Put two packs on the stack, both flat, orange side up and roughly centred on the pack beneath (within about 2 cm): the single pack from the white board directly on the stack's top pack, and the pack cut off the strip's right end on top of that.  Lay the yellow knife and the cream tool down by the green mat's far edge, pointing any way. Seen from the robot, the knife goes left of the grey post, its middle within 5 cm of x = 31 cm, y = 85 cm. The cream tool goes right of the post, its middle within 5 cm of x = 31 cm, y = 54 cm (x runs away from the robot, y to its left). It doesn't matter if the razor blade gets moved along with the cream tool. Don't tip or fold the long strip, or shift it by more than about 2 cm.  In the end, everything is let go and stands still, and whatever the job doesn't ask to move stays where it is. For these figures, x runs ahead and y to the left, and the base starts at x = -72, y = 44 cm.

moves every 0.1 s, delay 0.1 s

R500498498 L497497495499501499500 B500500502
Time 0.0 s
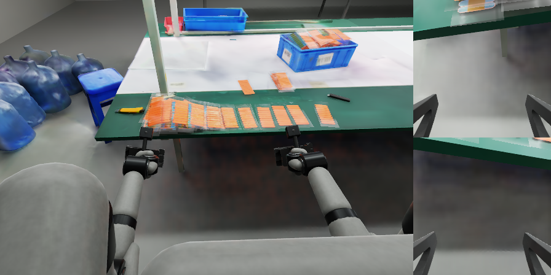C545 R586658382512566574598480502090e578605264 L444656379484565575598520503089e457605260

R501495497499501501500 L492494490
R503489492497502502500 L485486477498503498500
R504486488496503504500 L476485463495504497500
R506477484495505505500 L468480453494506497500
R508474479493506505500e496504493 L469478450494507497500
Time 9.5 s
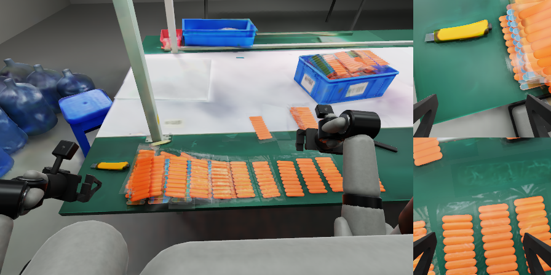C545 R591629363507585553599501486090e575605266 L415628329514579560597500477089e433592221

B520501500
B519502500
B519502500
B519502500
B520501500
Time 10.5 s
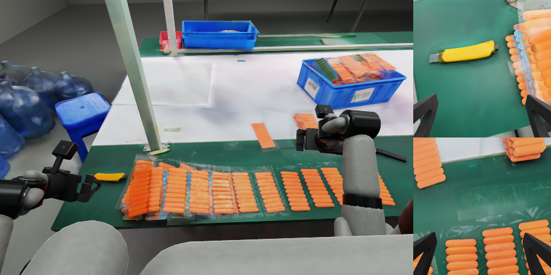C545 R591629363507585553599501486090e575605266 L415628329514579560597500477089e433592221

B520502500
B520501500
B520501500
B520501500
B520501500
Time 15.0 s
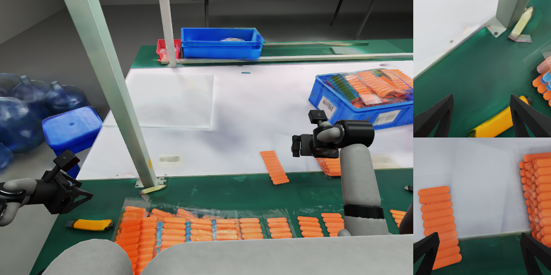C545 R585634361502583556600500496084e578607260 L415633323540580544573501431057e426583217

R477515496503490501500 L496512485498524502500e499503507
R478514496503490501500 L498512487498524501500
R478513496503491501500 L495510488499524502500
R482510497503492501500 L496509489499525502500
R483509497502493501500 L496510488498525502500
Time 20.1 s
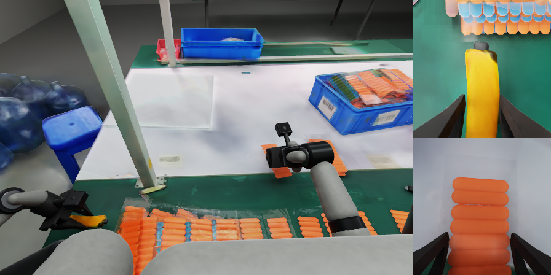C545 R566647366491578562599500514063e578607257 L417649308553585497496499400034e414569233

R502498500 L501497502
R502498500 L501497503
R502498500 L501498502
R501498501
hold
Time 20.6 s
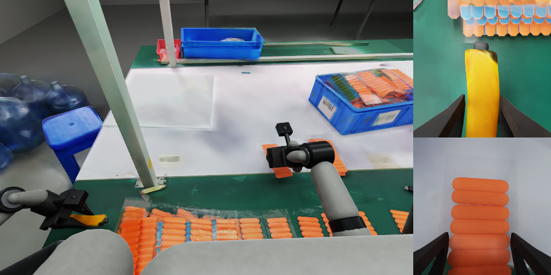C545 R566647366491578562599500514063e578607257 L418649309553585497496500400034e414569233

hold
hold
hold
R507499500 L499497505501498500490
R515498501 L500496509501496500490
R534495504500501500490 L500491521501490500490
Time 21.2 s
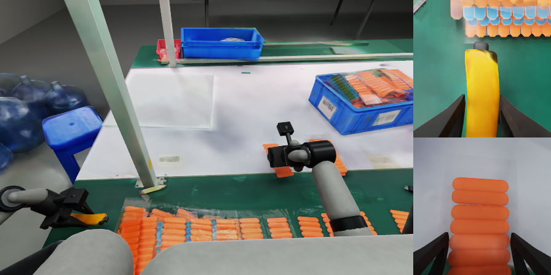C545 R570646367493578562599499513063e580606258 L417648310553585498498499400034e414568234

R546494506499502501490 L500488529500486500490
R560493508 L499484543502482500490
R562494508499502501490 L499485549503479501490
R565494508 L500496549502478501490
R565493510501502500490 L500503549502479500490
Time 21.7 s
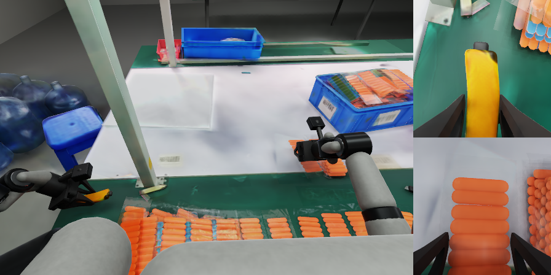C545 R599643370495580560600501508063e591601261 L417644328550585515531499405034e414568239

R561495510501502500490 L498510547502481500490
R557497509501502500490 L494512547503482502490
R539505507 L499516532503489501490
R525511505 L502519517502495500490
R508518503 L499519506
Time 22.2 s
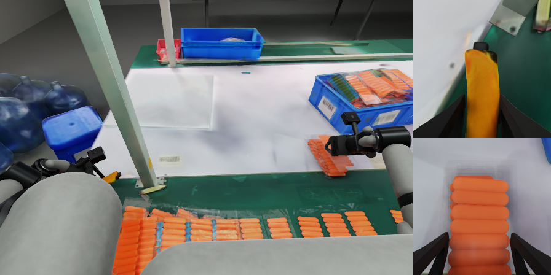C545 R623644374497579562600501504063e599593265 L416652343545585527552499415034e418573249

R499522501 L500516503
R495518501 L500511503
R495515502 L499510502
R494509502 L499507502
R494505502 L499504501
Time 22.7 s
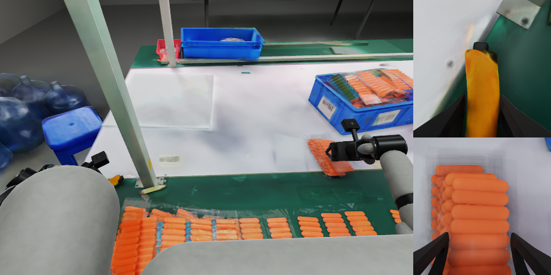C545 R625651374498579561600500503063e599593266 L416658344545585527553499415034e420577252

R494502502
R494502502
R494502502
R494502502
R496502501
hold
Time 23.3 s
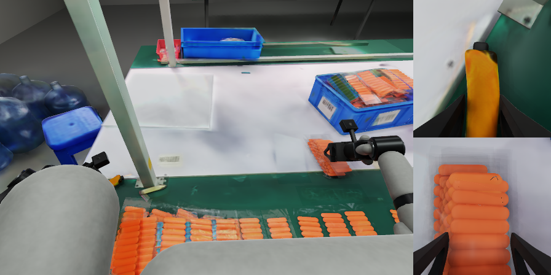C545 R624651374497579561600500505063e599593266 L416658344545585528553500415034e421577252

hold
hold
hold
R499500500499500500517 L500500500500500500520
R499500500499501500517 L500500500500500500520
R500500500500501500514 L500500500500500500517
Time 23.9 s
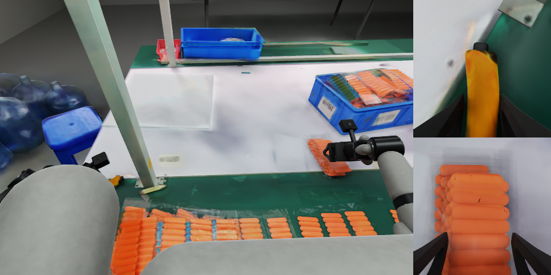C545 R623651375496579562600500505077e598593267 L416658344544585528553500415050e421577252

hold
hold
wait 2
R501497499 L500493500
R501494499 L501486500
R502485499 L508471496502497497496
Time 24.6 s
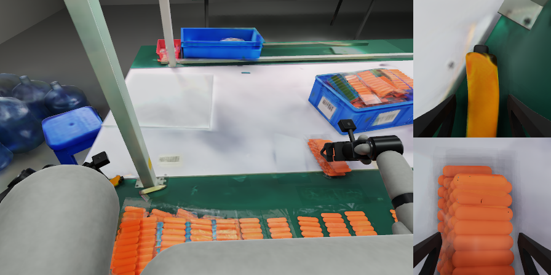C545 R623651375496579561600501505079e599593266 L417656345545585528552500415052e419576249

R503478499 L512462491504494496500
R506476493500501500506 L527470480506490493500
R508477487499501500506 L541482471507486489500
R511487475497501500500 L556496461505486487500
R511493468497501500500 L562503457503486486500
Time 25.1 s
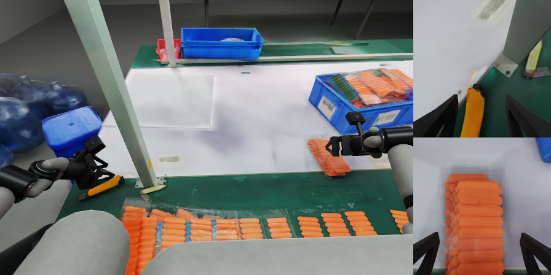C545 R625640370497579561600501503084e601593261 L431636341547572551568507427048e417573233

R512498460497502500500 L566503468501491491500
R512500457496502500500 L564501480499496498500
R511501456496502500500 L566503490495503504500e500505510
R512500456496502500500 L568507492492507506500e492498532
R511500456496502501500 L556503500492510510500
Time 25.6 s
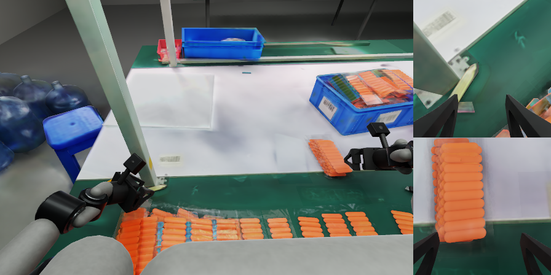C545 R633638350501582557600500498084e603596246 L465642329548573548573498431048e422580227

R511502456496502501500 L545497505494512513500
R511503457496502501500 L529493510495515517500
R510504457496502501500 L521491513495518517500
R510504457496502501500 L510488517494518517500e503478554
R510505457496501501500 L503490516494518517500e505474551
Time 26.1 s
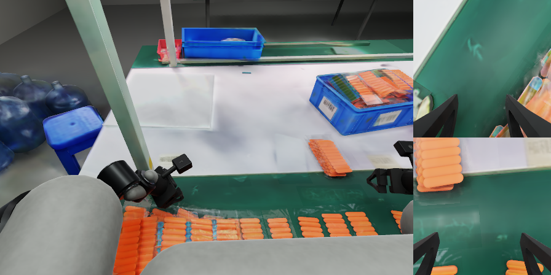C545 R640639329504585553600500492084e603596231 L482644329536590523550502414048e420573251

R510507457496501501500 L499489516495518517500
R510507458496502501500 L496490516495517518500
R510508459496502501500 L493493515494516519500
R510507460497501501500 L490493518494515520500
R509507461498501501500 L481495522496512522500
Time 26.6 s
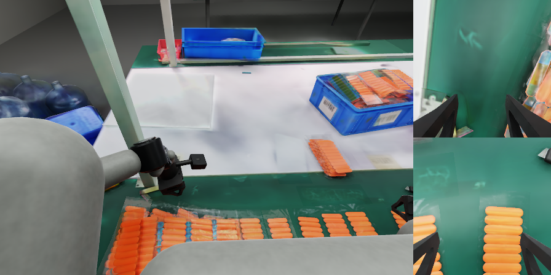C545 R648642308506589546599500487084e601594217 L478643334508600503521501402048e425562271

R509507463498501501500 L475498523497509523500
R507506470498501501500 L473501522498507522500
R506506475498501501500 L474502520498506521500
R504504484e490504495 L483500515499504515500
R503502490e490507499 L490499510499502509500
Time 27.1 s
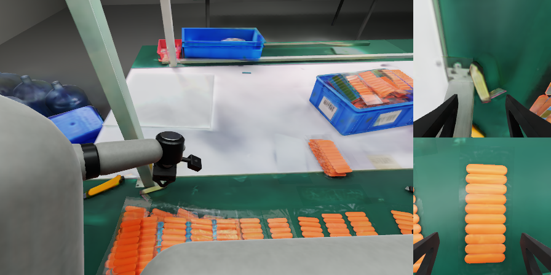C545 R652645293506590542599500485084e598592209 L465645342472596499507501400048e434555284

R501500497 L497498504499501504500
R498498504
R499497504
R499497504
R499497503
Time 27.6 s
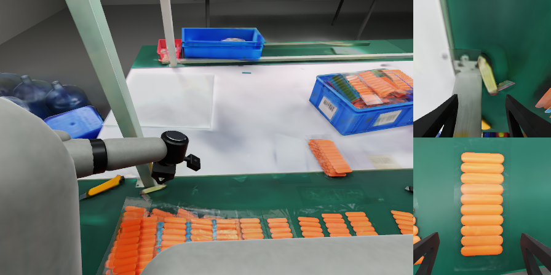C545 R652646292506590542599501485084e596593208 L464645344469595499506500400048e436554286

R499497503
R500498502
hold
hold
hold
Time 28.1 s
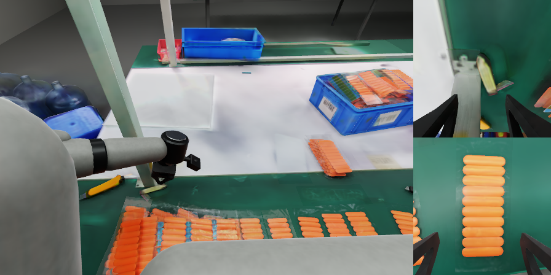C545 R652645293506590543599501485084e596594209 L464645343469595498506500400048e436554286

R502504505 L499506499500500500505
R503508508 L497511498500500500505
R505518516500501500500 L496521496
R507526520 L495530493
R506523518 L498528493
R506517512e498509517 L500522497
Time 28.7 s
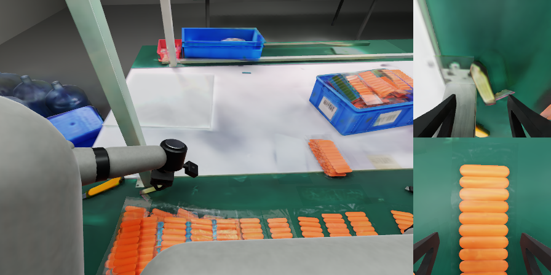C545 R653654300504590544599503485084e596596215 L462654341467595497506499400052e437558286

R505514505e495508512 L502515502
R499515503 L502513502
R497514499 L502509501
R500510498 L502507502
R501506499 L501505502
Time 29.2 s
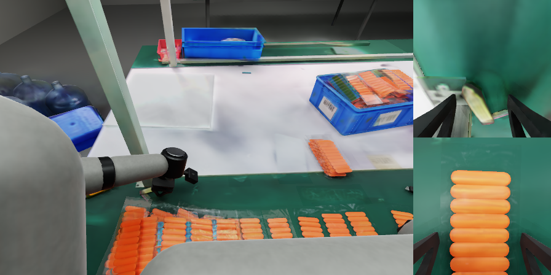C545 R655658301506590544599501485084e596598218 L462659341468595497506499400052e438562285

R500506499 L501505502
R500506498499501500467 L501504501501499499460
R500504499499501500467 L501504501501500499460
R499504499499501500479 L501504499500500499469
R499504498499501500489 L501501499500500499488
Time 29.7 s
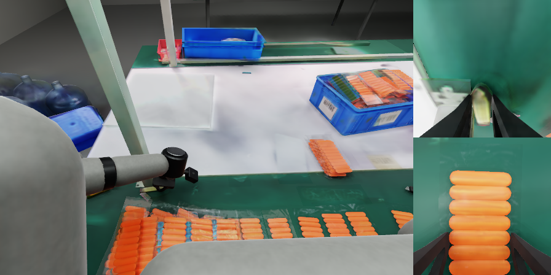C545 R655659302506590544599501485063e596599219 L462659341468595498507500400020e438563285

R500504498499501500489 L501501500501500499488
R499503498499500500489 L501501500501500499488
R499497498 L501495499
R499491498 L502489499
R500477498 L506479492
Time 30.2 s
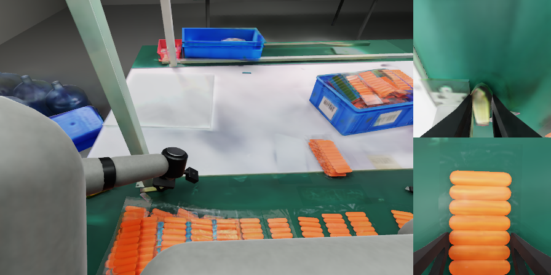C545 R654659302506590544599500485063e596599219 L463658341469595498507500400020e438562285

R501466499e502496497 L507472485
R501468503e502497499 L507476485
R500478503 L504484489
R499489501 L500493494
R500493500 L500498496
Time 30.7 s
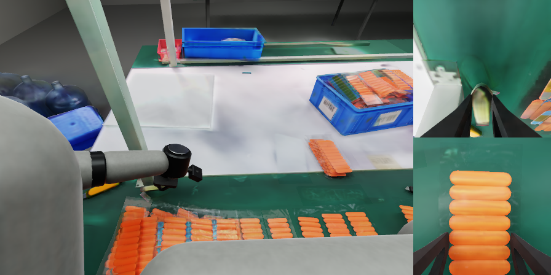C545 R655648301507590544599500484063e596598218 L466649336469595499506501400019e435556284

R499497500 L499499498
R500497500 L499499498
R500497501 L500500498
R500497501 L500500498
R500497500
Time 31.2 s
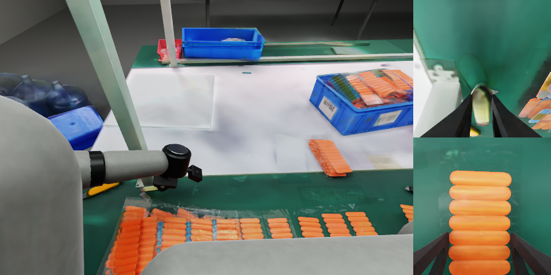C545 R654648301506590543599501485063e596597218 L466649336469595499507501400019e435556284

R500498500
hold
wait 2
R497499506 L503499501
R495498513 L506499502499498500490
R489495532501498500490 L514496506499494501490
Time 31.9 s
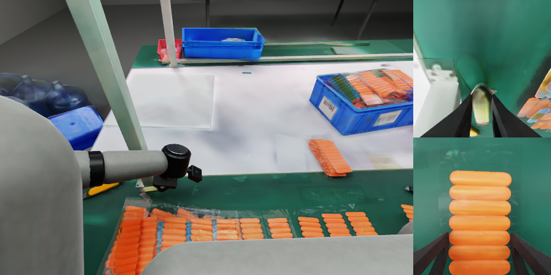C545 R653647302505590543599502484063e598597221 L466648335469595497508500400019e437556285

R484492546501496499490 L521495510500492502490
R481489558501495498490 L531492514500490502490
R481487562501495498490 L537493514500489502490
R480488565502495499490 L543493517500488501490
R483488563501496498490 L546495517500487501490
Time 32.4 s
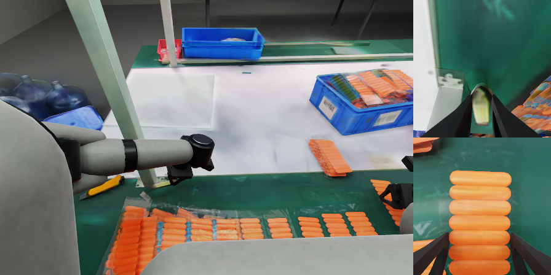C545 R641645329500590544600503493063e602597237 L479646341467594490528499404019e450559294

R481490563501497498490 L545500518501488499490
R481489564502496498490 L546503518501491497490
R481489564502496499490 L538509514501493496490
R478492564502496499490 L529517507500494497490
R479493562502497499490 L517521503500497498490
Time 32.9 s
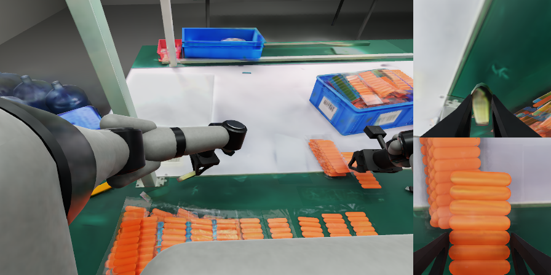C545 R630643357498591542600502500063e602592260 L496648349472595485544499410019e468563300

R480493560503496499490 L508522502
R486501542502497499490 L504520501
R491508526 L502517500
R497516511 L501513501
R497519505 L501511501e508502500
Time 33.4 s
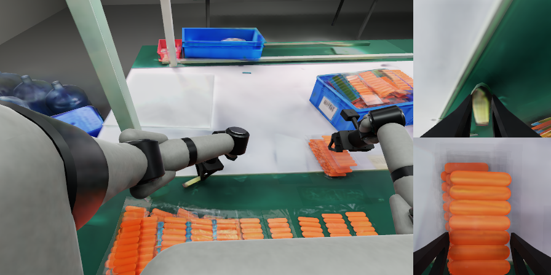C545 R624646373497590543600502503063e598587276 L498656349473595485545499411019e474568299

R497515503 L501510502e507500501
R497511504 L502507502
R497506504 L502504502
R498503503 L502502502
R498500504 L501502501
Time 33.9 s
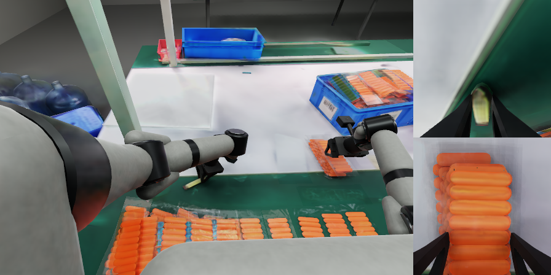C545 R624651373497590543600502503063e596588277 L498659349472595485545499411019e476569299

R498500504 L500501502
R498500504 L500501502
R498500504 L501501502
R498499503
hold
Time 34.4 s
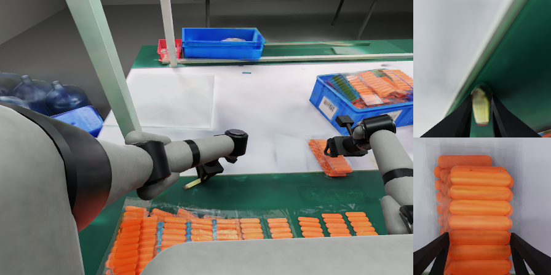C545 R624651374497590543600501504063e596588277 L498659349472595485545499411019e476569299

hold
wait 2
R500500501501500500518 L500500500501500500516
R500500501501500500518 L500500500501500500516
R500501499500500500514 L499500499500500500513
hold
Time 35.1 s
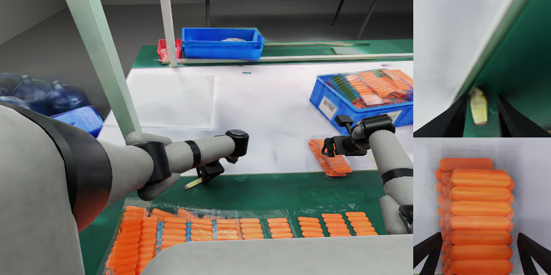C545 R623651374497590544600501504079e596588277 L499659349472595486545500411031e476570299

hold
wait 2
R500495499 L500495501
R500489500 L500490501
R500476496 L500478501
R502466491 L499467501
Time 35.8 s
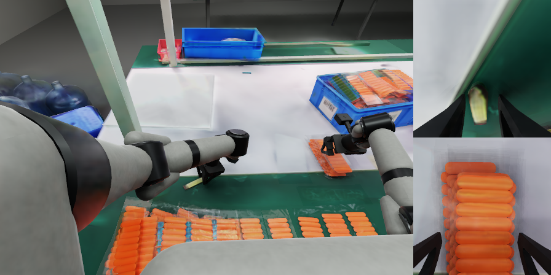C545 R622646374498590544600500504079e597588275 L499656349473595486544499410033e475567300

R503463484 L498460502
R503467477 L497460502
R502482477 L496471501
R501492484 L496481501
R499498491 L497492498
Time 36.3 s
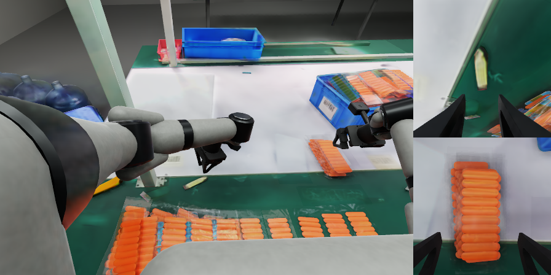C545 R624632367499589545600499504079e602588269 L499641350473595487544500410033e471559302

R498499496 L498497497
L498498497
L498498497
L498498497
L499498498
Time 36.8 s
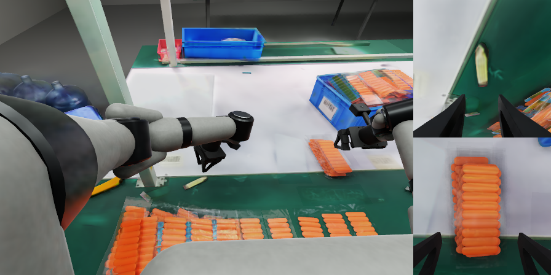C545 R624632366498590544600500504079e603589268 L499641350473595486544500410033e470558302

L499499499
hold
hold
hold
hold
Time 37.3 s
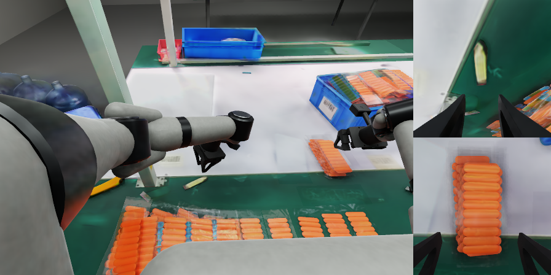C545 R624632366498590544600500504079e603588268 L499641349473595486544500410033e470557302

hold
hold
hold
hold
hold
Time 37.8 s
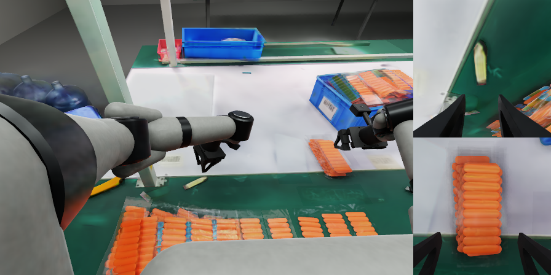C545 R624632366498590544600500504079e603588268 L499641349473595486544500410033e470557302

hold
hold
hold
hold
hold
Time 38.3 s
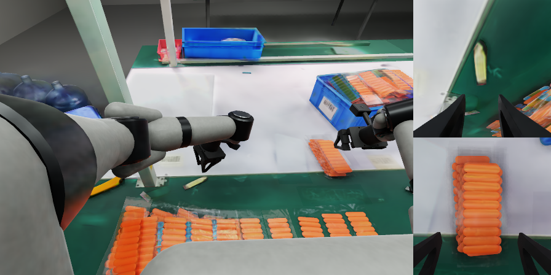C545 R624632366498590544600500504079e603588268 L499641349473595486544500410033e470557302

done
